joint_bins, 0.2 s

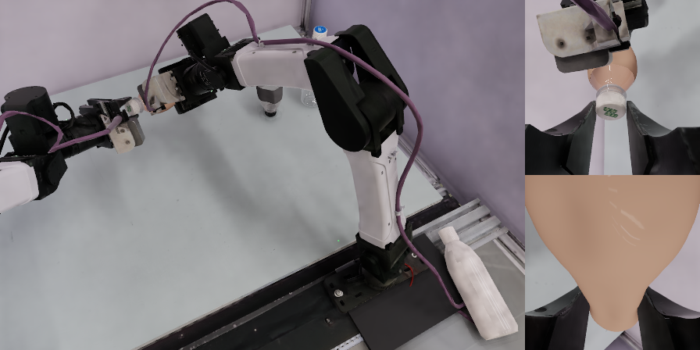R joints 19 114 84 -12 -9 -81, 522 -134 128, 65 38 -66, 68 8 73, 43. L joints -23 110 69 23 44 73, 456 3 174, 35 -91 -23, -54 0 -84, 29. Camera -119 -2 700, 50 -25 -83, -44 -90 0

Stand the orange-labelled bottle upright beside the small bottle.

128 128 128 128 128 128 0 128 129 128 130 130 128 0
